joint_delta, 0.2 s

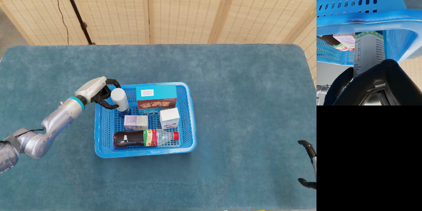R joints 3 -59 4 -98 -88 83 -12, 319 -436 187, 38 44 -82, 89 9 46, 102, tips -42 69 132, -47 155 128, -45 78 79, -57 79 65, -69 78 49. L joints -59 -79 -16 -68 64 24 -31, 534 131 139, -10 -86 -50, 99 -12 0, 47, tips 16 88 122, 34 129 137, 36 77 86, 48 79 70, 62 79 57. Camera 214 -17 842, 39 1 -92, 2 -100 0

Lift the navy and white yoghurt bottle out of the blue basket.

L497527498470478498517453t500500500
